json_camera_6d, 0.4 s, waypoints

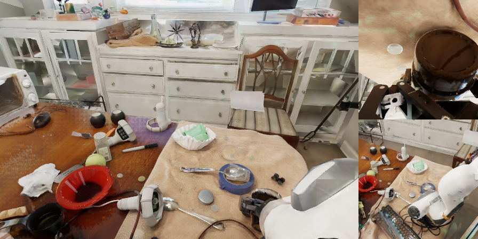R 221 222 537, 19 20 96, -95 -21 23, 73. Camera 511, 0 -86 -52
{"arm": {"position": [0.221, 0.222, 0.537], "rotation": [-0.248, 0.957, -0.148, -0.949, -0.210, 0.234], "gripper": 0.073}}

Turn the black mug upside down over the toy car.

{"arm": {"position": [0.223, 0.192, 0.520], "rotation": [-0.267, 0.865, -0.424, -0.955, -0.180, 0.235], "gripper": 0.033}}
